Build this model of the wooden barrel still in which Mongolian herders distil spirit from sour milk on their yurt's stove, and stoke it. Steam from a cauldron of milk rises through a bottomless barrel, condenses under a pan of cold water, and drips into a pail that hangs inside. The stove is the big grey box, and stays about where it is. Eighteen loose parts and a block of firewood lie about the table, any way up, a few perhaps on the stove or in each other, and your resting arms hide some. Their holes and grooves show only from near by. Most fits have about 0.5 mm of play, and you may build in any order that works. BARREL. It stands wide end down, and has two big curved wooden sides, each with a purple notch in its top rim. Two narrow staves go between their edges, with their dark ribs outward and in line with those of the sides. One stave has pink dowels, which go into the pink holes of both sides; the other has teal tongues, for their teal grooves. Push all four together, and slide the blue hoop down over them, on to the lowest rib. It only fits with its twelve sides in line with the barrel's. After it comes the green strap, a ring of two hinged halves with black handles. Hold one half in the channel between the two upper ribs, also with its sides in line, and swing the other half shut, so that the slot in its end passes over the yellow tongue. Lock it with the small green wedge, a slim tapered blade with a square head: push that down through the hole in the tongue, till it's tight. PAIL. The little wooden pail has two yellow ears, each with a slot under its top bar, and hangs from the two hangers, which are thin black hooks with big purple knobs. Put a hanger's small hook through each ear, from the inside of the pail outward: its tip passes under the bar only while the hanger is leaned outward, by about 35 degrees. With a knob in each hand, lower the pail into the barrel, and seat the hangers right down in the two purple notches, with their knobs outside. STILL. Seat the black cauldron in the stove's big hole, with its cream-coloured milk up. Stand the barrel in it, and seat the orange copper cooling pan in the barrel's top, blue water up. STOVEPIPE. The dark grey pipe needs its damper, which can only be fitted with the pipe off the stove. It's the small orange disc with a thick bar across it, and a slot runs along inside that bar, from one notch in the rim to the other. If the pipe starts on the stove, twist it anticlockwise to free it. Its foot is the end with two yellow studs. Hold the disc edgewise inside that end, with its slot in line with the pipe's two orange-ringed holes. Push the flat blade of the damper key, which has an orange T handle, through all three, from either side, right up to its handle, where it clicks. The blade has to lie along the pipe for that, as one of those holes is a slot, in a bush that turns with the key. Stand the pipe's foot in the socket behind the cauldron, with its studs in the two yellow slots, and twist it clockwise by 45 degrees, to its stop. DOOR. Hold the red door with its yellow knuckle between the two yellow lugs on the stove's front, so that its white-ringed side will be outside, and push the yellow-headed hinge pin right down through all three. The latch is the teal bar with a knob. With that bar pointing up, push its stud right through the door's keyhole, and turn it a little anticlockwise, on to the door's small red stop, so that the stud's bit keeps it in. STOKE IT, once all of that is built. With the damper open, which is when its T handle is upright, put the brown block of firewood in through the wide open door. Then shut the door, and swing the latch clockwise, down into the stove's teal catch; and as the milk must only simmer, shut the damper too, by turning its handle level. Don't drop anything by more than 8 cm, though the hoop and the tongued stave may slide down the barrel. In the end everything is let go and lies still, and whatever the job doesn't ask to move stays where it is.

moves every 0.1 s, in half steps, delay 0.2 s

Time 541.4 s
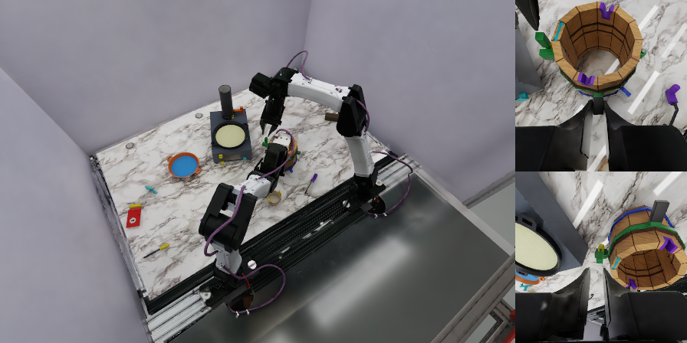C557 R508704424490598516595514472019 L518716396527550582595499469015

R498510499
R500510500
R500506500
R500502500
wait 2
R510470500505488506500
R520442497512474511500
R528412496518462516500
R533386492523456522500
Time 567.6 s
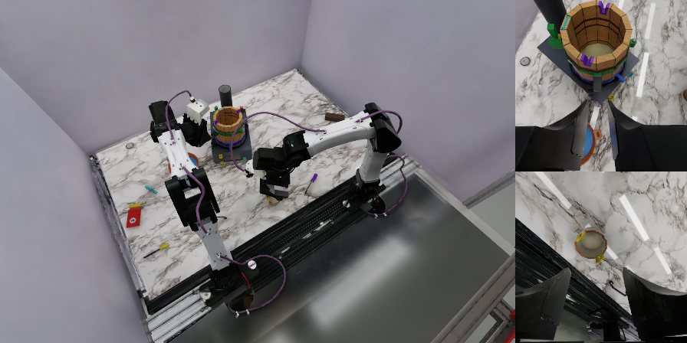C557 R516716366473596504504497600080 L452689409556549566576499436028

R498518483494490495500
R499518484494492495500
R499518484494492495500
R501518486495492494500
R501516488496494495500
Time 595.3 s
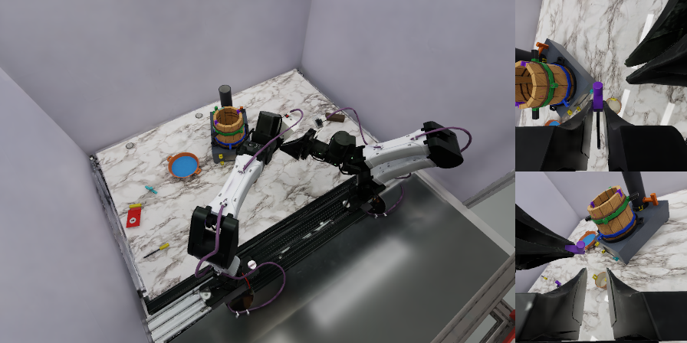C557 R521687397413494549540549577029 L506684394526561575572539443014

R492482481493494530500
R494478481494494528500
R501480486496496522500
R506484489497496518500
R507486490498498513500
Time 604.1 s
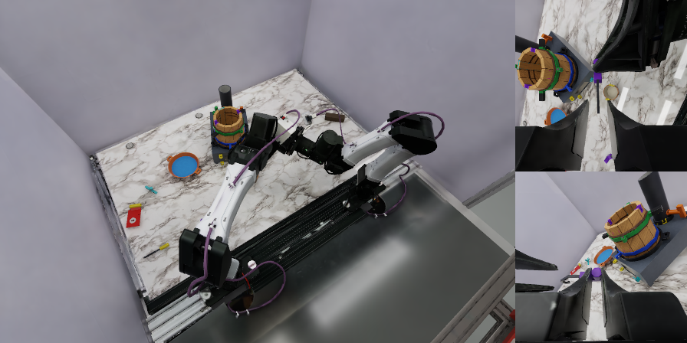C557 R508682399414481546528558577013 L503676383526561575573538443027

L498490496
L500490497
L497492500
L499494502
hold
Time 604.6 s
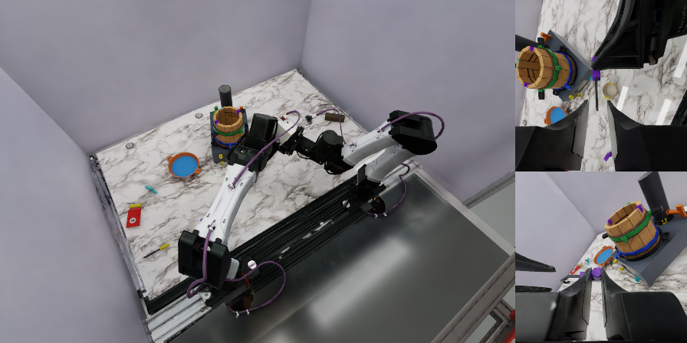C557 R508682399414481546528558577013 L502675382526562574573538443027

hold
hold
hold
hold
hold
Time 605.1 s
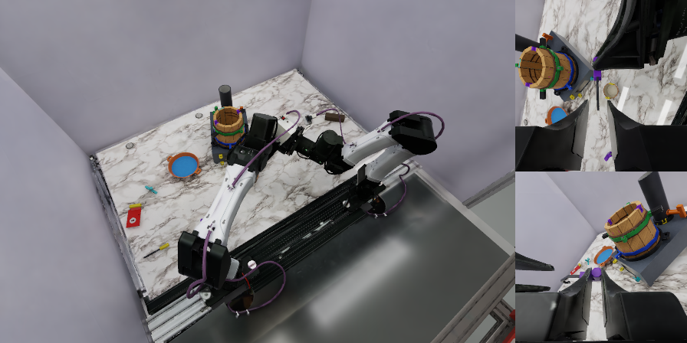C557 R508682399414481546528558577013 L502675382525562575573539443027

L479488485492494497500
L458474466484486495500
L446468455478482493500
L434474441471478489500
L431490429465478484500
L443506433465482484500
L445510429464480478500
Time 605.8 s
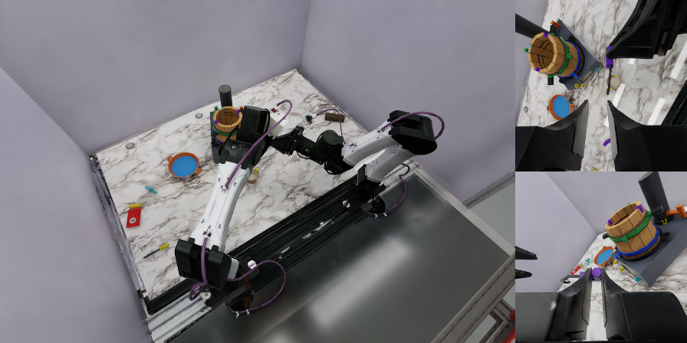C557 R508681399414481546528558577013 L495667378520565574579534449027

L448510426463480475500
L456510435469484477500
L454506431472482474500
L456506428474482468500
L467506441477486471500
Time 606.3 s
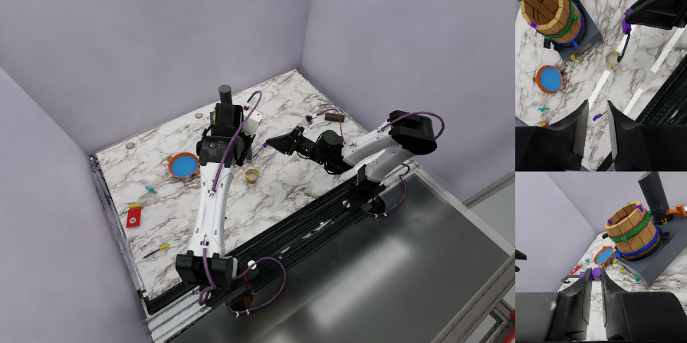C557 R508682399414481546528558577013 L481665368516574566589518458027

L465502439481482466500
L466502438484482461500
L458500432486478455500
L452496430490474453500
L464496434499478452500
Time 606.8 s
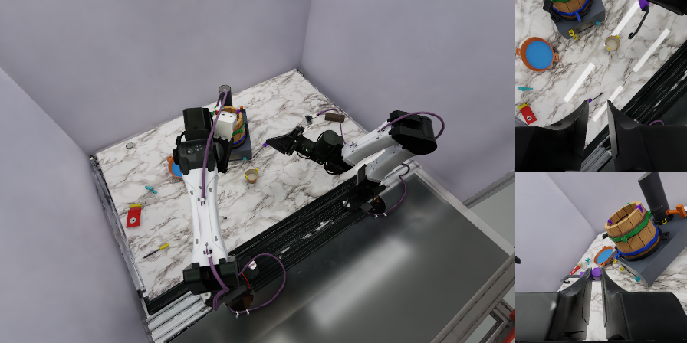C557 R508682399414481546528558577013 L469664358517577562597499474027

L469498437506482452500
L472506440510482453500
L476518442513484452500
L479544447514486451500
L479558455516486452500
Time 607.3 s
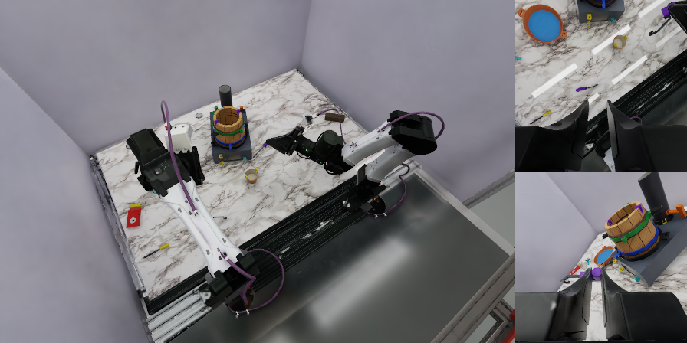C557 R508682399414481546528558577013 L454661346515571569598478501027

L496550472514494461500
L505554484518498469500
L507562490519500474500
L501580488519496474500
L493588492519496482500
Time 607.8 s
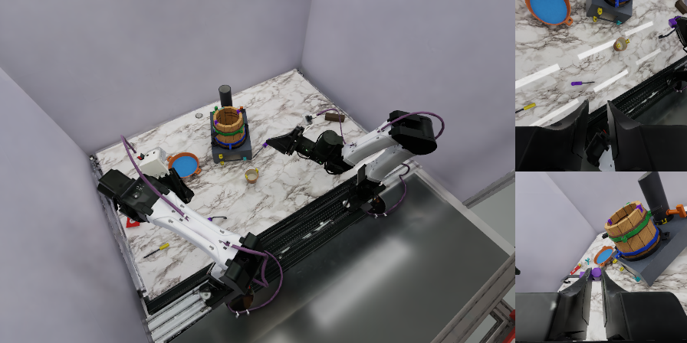C557 R508682399414481546528558577013 L448670337517564575590459514027

L494590501520500487500
L498592506519502492500
L500564507516502495500
L497564508516502495500
L498570506516500495500
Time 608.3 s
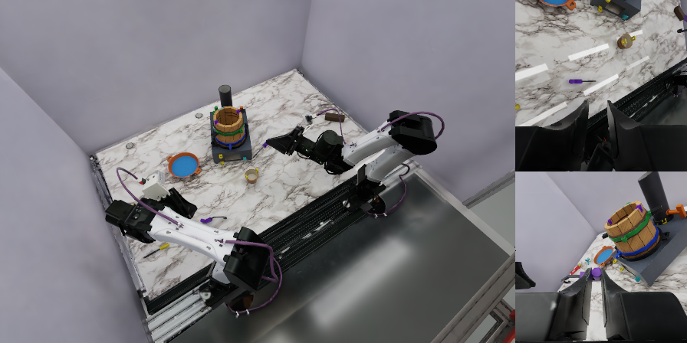C557 R508682399414481546528558577013 L446687334519560578585451517027

L502590504516500492500
L505572504513500492500
L501568506515500496500
L500572507516500495500
L503588502516500492500
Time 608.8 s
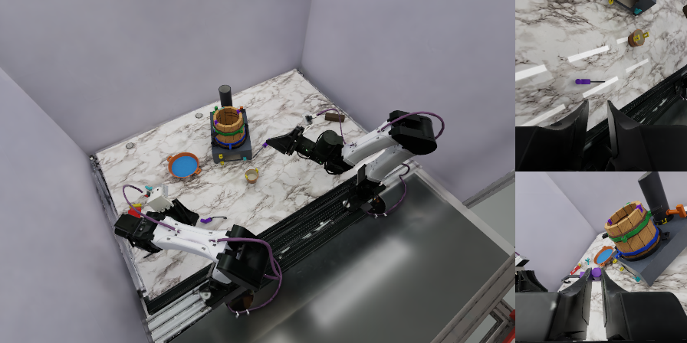C557 R508682399414481546528558577013 L445701334518559579585450518027

L508574503514500491500
L505562504513500492500
L506552505515500494500
L509550504513500492500
L515548504513502490500
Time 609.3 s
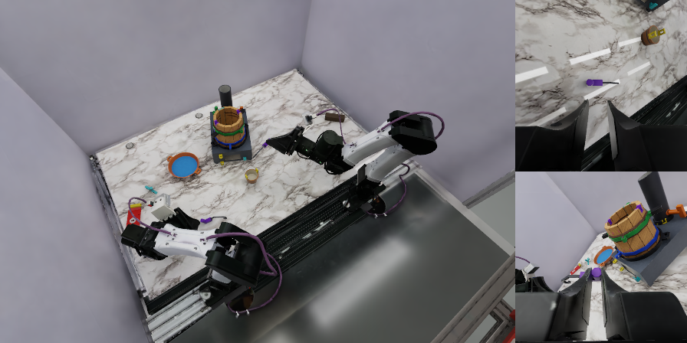C557 R508682399414481546528558577013 L443714333516557581584450519027

L516538505514502491500
L518532503513502490500
L520530503513502490500
L523526502513502490500
L526526502511502488500
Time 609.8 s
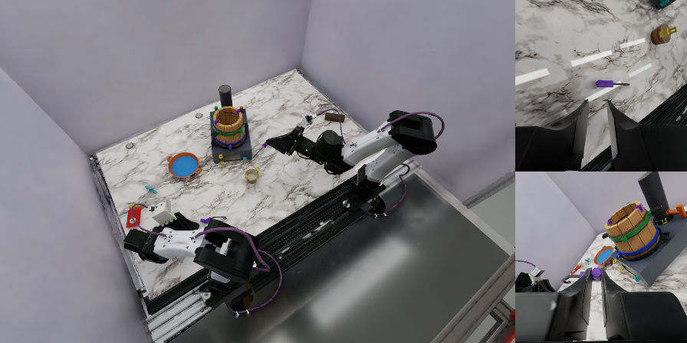C557 R508682399414481546528558577013 L441721333514556581585450519027

L526526502511502488500
L526522502512502487500
L526516502511502486500
L529510501511502486500
L530508503510502487500
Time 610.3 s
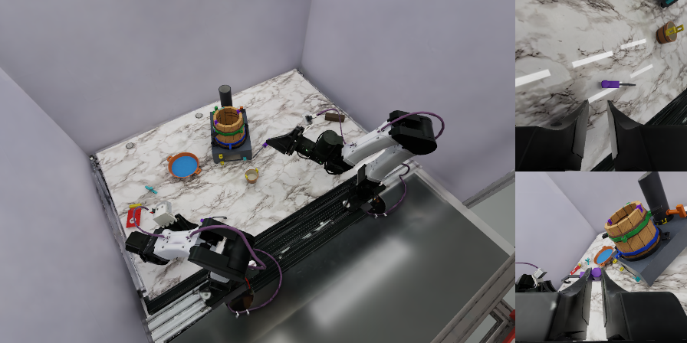C557 R508682399414481546528558577013 L441724333514556582585451519027

L530506503510502487500
L532508501510502487500
L529504501510502487500
L519502502507502490500
L510498503505502494500
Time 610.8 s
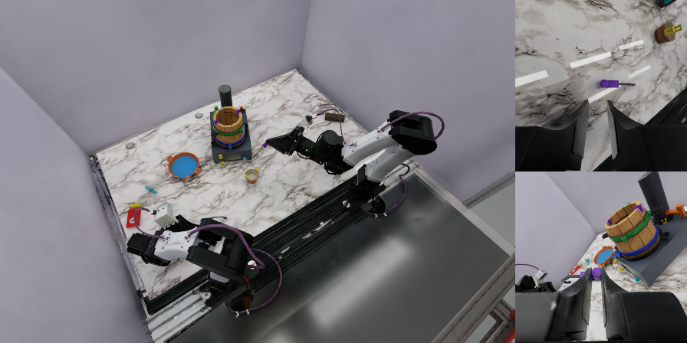C557 R508682399414481546528558577013 L442725333515554583584449518027

L507498500
L506500499
L504500498
hold
hold
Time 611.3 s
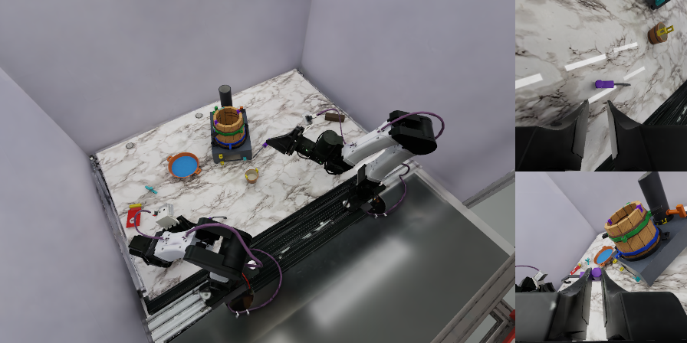C557 R508682399414481546528558577014 L444725334517550585583446515027

hold
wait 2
L502504504
L503508510
L503508510
L500508513
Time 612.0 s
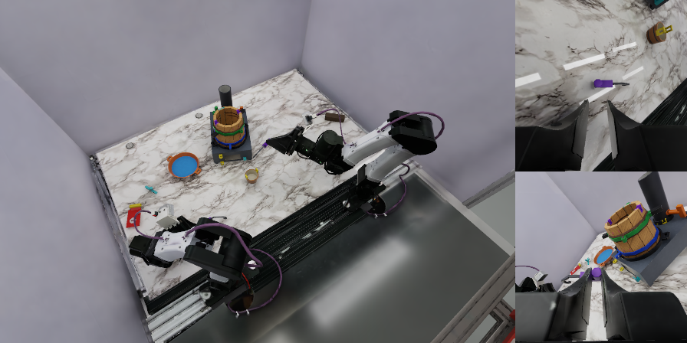C557 R508682399414481547528558577014 L444725334518550584582445516027

L498508516
L496508519
L496508519
L492504514
L490502510499498504500
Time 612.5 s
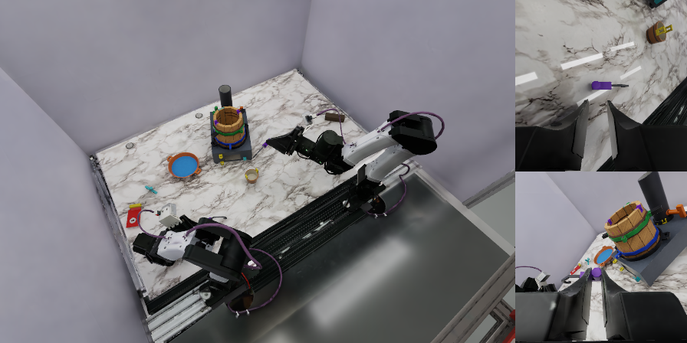C557 R508682399414481547528558577014 L446727335520550584581443515027

L491502506498498506500
L492502504498498506500
L492502504
L495502504
L493500502
